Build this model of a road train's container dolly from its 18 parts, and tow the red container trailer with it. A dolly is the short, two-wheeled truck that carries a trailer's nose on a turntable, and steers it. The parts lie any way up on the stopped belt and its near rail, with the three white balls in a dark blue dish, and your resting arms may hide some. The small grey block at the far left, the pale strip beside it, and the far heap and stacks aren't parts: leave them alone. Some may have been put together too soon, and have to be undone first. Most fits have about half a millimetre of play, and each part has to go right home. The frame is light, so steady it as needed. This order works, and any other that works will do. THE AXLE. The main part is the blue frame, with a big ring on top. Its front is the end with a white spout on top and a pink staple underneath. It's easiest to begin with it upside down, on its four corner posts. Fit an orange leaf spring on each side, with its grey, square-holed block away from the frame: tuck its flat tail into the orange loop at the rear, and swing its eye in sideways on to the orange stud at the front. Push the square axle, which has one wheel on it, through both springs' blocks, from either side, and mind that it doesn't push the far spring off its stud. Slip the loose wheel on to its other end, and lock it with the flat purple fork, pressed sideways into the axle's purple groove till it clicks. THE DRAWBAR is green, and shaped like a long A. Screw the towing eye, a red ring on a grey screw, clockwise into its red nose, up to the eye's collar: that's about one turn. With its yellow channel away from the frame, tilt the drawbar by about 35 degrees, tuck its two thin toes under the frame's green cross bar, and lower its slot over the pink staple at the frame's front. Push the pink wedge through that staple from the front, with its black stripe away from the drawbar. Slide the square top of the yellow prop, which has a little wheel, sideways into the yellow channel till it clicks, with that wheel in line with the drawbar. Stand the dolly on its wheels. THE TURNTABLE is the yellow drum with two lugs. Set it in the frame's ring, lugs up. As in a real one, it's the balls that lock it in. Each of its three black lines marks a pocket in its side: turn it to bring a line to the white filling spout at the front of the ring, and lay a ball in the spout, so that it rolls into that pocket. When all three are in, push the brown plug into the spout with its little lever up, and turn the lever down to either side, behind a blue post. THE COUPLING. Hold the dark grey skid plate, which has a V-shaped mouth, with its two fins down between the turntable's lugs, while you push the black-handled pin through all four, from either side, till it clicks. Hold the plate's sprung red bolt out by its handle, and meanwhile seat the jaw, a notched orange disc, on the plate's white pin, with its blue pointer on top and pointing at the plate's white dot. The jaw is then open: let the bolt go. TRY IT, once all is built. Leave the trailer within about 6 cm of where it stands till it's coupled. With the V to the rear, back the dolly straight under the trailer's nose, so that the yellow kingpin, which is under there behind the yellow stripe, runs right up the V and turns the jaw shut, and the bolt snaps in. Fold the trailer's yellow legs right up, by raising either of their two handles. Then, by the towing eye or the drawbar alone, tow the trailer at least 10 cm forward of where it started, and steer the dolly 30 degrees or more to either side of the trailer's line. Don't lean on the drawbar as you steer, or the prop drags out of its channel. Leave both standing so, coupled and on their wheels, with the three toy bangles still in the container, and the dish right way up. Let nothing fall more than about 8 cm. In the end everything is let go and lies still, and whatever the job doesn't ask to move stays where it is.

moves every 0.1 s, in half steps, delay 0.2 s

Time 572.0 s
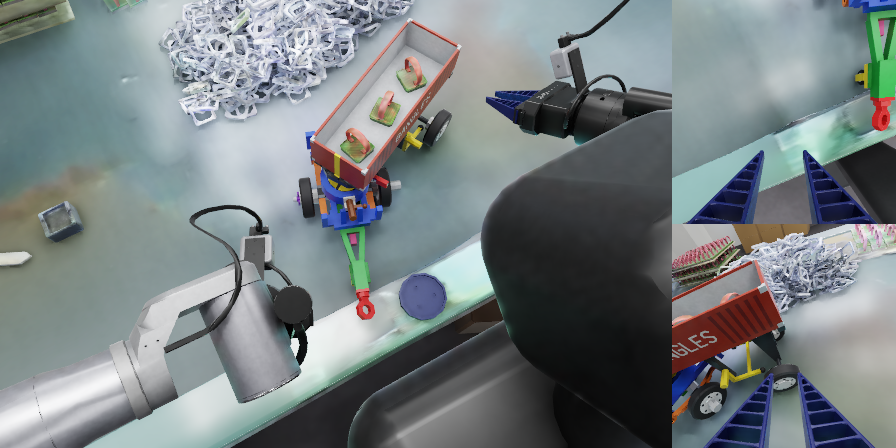C569 R568691382432543560573529562026e655622300 L476696286498596526600500507041e428606235

L497492485
L497494487
L497494487500502500500
L499494488
L499496488
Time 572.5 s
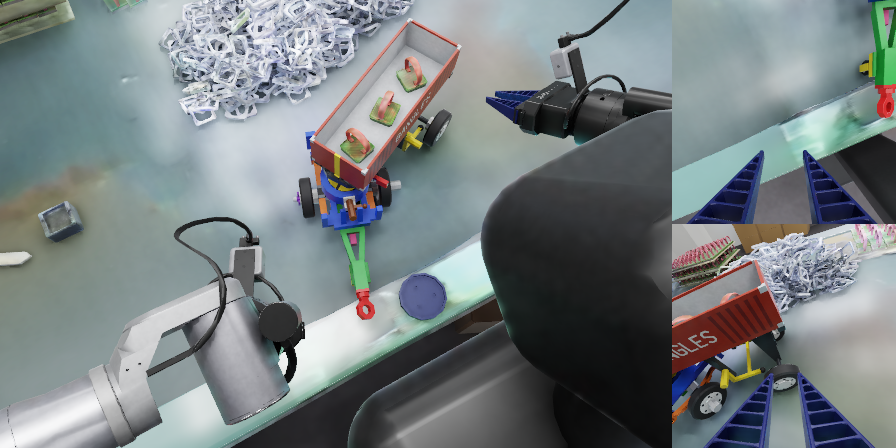C569 R568691382432543560573529562026e655622300 L474694282498596526600500507041e427602229

L498496490
L501498494
L502498496
L504498497
hold
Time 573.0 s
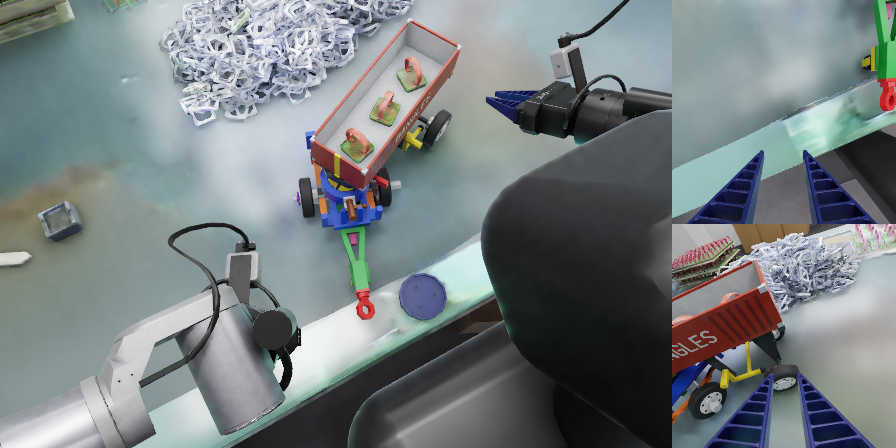C569 R568691382432543560573529562026e655622300 L473693280498597526600500506041e427601227

hold
hold
hold
hold
hold
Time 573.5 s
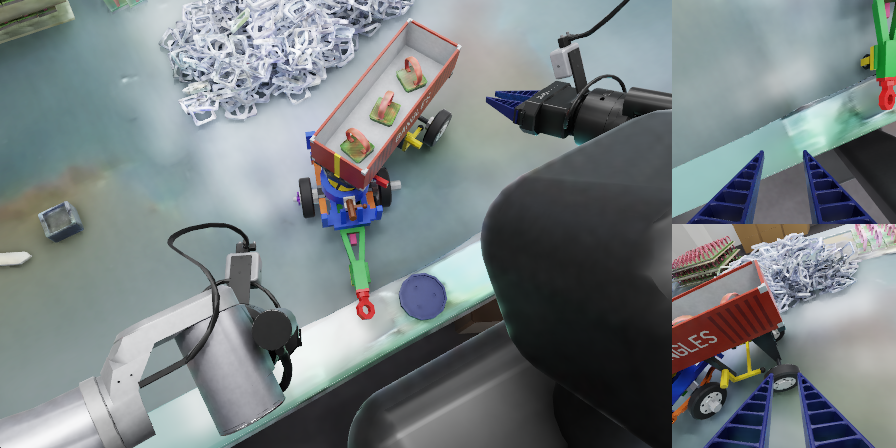C569 R568691382432543560573529562026e655622300 L474693280499597526600500506041e427601227

hold
hold
hold
hold
hold
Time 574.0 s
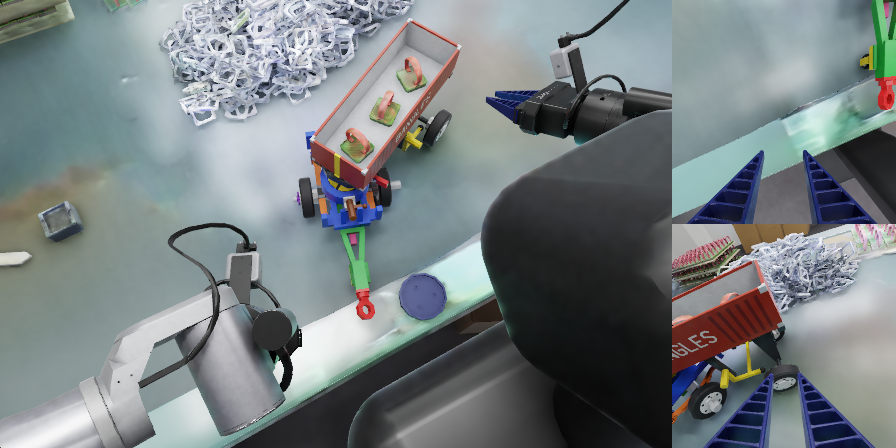C569 R568691382432543560573529562026e655622300 L474693280499597526600500506041e427601227

hold
hold
hold
hold
hold
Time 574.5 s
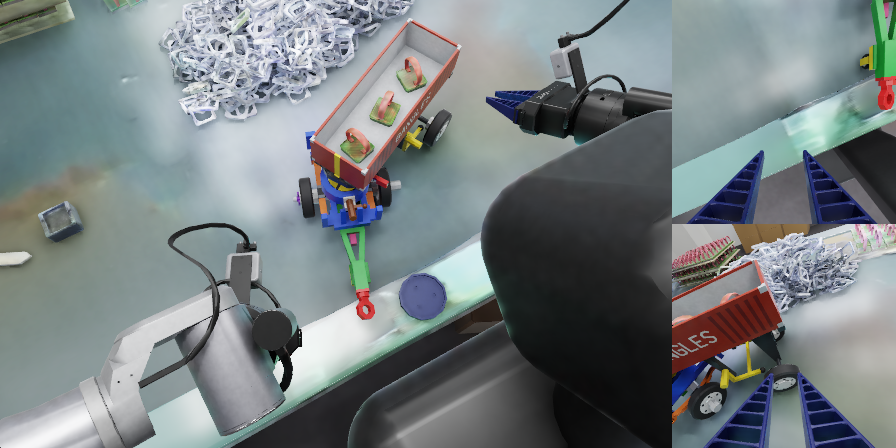C569 R568691382432543560573529562026e655622300 L474693280499597526600500506041e427601227

done
